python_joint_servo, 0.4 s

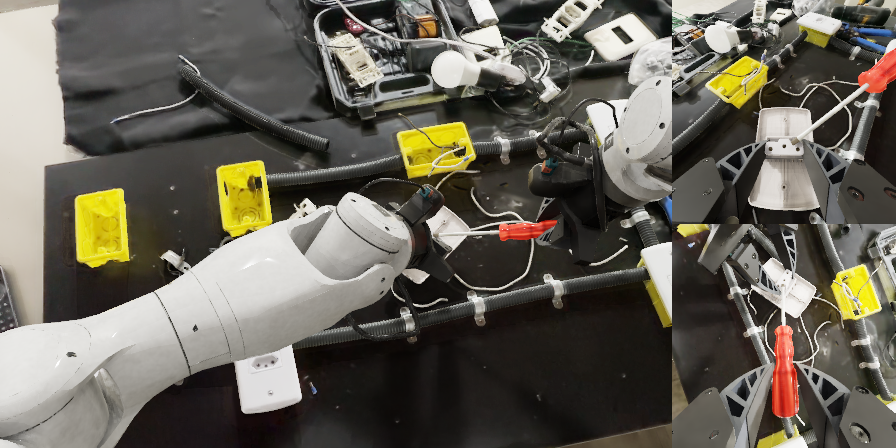R joints 33 -18 -57 -97 39 27 49, 398 -345 142, 12 21 -97, 94 -34 5, 26. L joints 30 -87 -1 -72 -77 40 21, 452 -208 68, 35 -50 -79, -82 -57 0, 46. Camera 111 -12 860, 43 -9 -90, -20 -98 0
right.servo_j([0.572, -0.319, -0.994, -1.700, 0.677, 0.463, 0.854])
right.gripper.move(0.026)
left.servo_j([0.528, -1.514, -0.011, -1.259, -1.346, 0.691, 0.359])
left.gripper.move(0.046)

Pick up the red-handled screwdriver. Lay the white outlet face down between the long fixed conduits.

right.servo_j([0.485, -0.225, -1.005, -1.488, 0.791, 0.221, 0.795])
right.gripper.move(0.000)
left.servo_j([0.522, -1.505, 0.014, -1.260, -1.315, 0.677, 0.302])
left.gripper.move(0.000)
